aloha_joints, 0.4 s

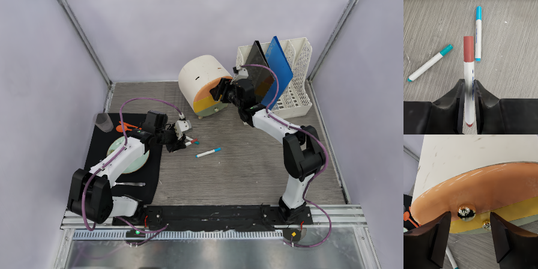R joints 25 106 76 15 -4 29, 495 -38 206, 84 49 -25, 32 -81 -49, 54. L joints -21 77 51 -25 36 35, 275 110 123, 26 -73 -63, -94 -34 2, 12. Camera -160 8 963, 50 3 -87, 0 -100 -3
[-0.367, 1.350, 0.890, -0.429, 0.631, 0.616, 0.13, 0.432, 1.845, 1.325, 0.266, -0.077, 0.501, 0.61]

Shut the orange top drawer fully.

[-0.367, 1.350, 0.890, -0.429, 0.631, 0.616, 0.00, 0.431, 1.857, 1.363, 0.257, -0.054, 0.507, 0.63]
